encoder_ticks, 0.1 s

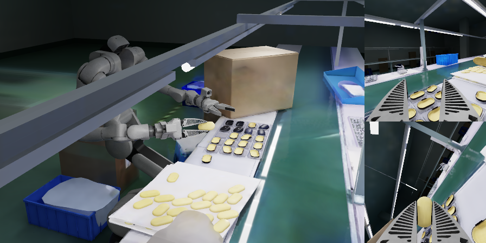R joints -116 -1 13 -135 75 -40 5, 500 -94 181, 86 51 3, 24 -36 -90, 35. L joints 118 50 -9 -113 -43 -13 -21, 531 221 161, 83 -56 -1, -56 -83 -7, 87. Camera 971 -1660 803, -33 88 -34, 94 35 0
727,2039,2197,514,2907,1592,2107,35,3393,2622,1944,758,1557,1903,1808,87

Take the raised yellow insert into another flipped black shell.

772,2028,2219,578,3014,1532,2117,24,3331,2586,2003,825,1569,1805,1727,88
